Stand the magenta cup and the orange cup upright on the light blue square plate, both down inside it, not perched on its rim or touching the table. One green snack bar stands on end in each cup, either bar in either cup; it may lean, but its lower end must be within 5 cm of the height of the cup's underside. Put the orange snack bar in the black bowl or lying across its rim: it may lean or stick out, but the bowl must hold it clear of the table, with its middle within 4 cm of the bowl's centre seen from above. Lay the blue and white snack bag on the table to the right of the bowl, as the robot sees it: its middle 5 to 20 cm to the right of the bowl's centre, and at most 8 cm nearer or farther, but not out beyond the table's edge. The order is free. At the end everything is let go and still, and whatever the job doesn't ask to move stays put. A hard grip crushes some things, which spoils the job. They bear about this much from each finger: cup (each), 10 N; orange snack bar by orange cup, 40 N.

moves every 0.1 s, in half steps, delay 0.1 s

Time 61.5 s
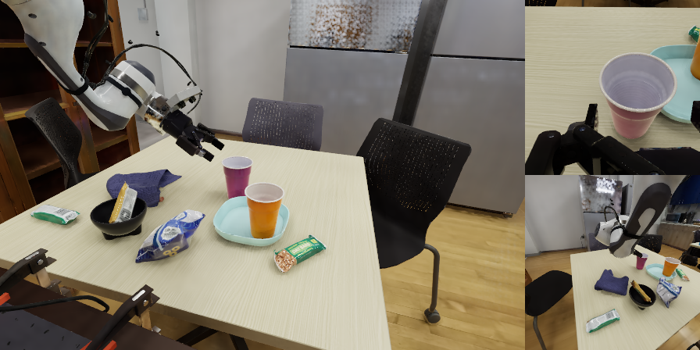C525 R477574437583553484481500402087e405468352

R500496500
R500494500
R502496499
R500496497
R500496497
R500496497
R500496497
R500496497
R500496497
R510526497
R519554497
R524572498
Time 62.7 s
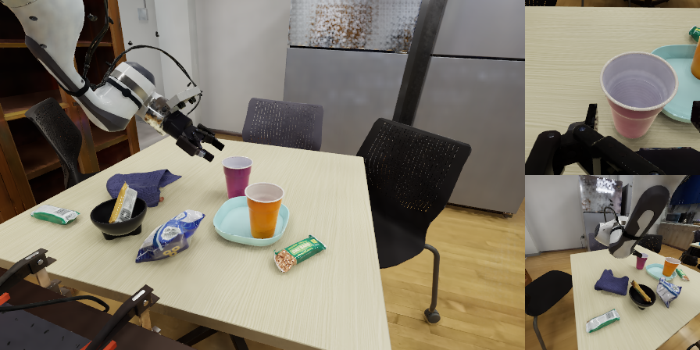C525 R477574437583553483481499402087e406470353

R527594503
R527606513
R524602519507498502500
R538582517507498502500
R553560513507498502500
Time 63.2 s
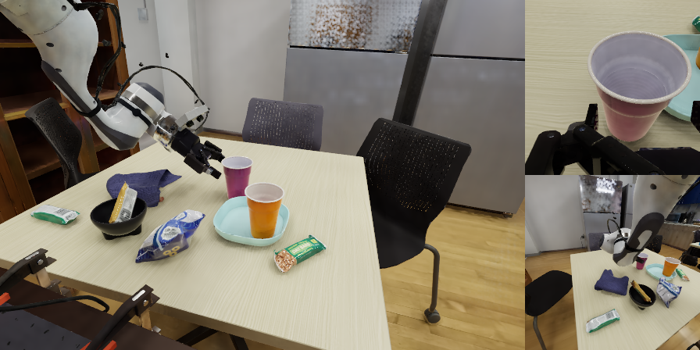C525 R482587434583552481480497402087e409478355

R556538510507498502500
R556524510507498502500
R539516512507496499500
R522514513506494500500
R508512512504492499493
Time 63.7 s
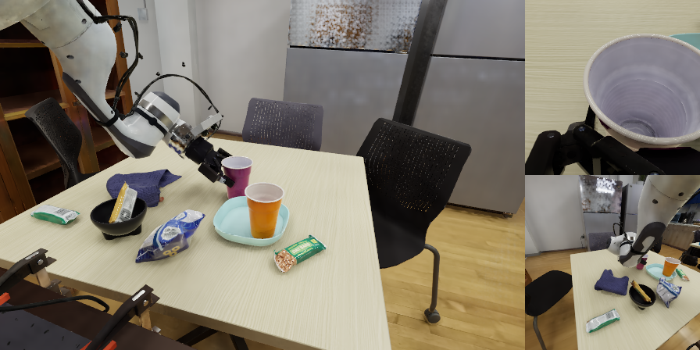C525 R492591433582553480478498403087e413482356

R501510507504492499493
R500488506503492497495
R501468504503494497500
R500440503503494497500
R497420500502494499500
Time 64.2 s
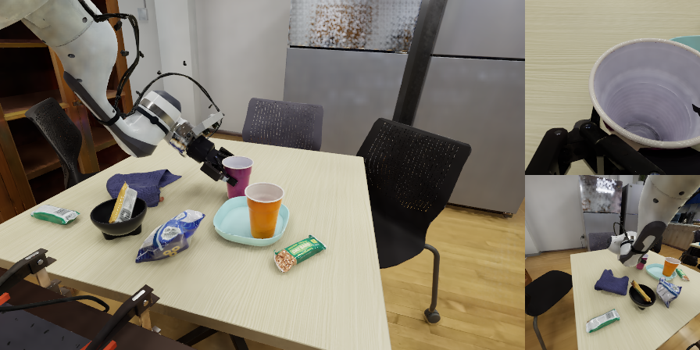C525 R492590434583553481478499402080e413480355

R496400495502494499500
R492390491
R494420487
R491452484
R493482482
